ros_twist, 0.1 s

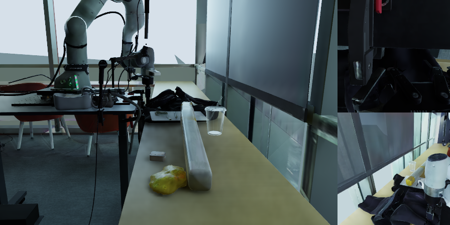R 372 207 45, -2 -1 -100, -9 100 -1, 54. Camera 512 -1566 365, 0 98 -22, 100 0 0

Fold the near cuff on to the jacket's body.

twist: {linear: {x: -0.001, y: -0.001, z: -0.030}, angular: {x: 0.00, y: 0.00, z: 0.00}}
gripper: {position: 0.055}
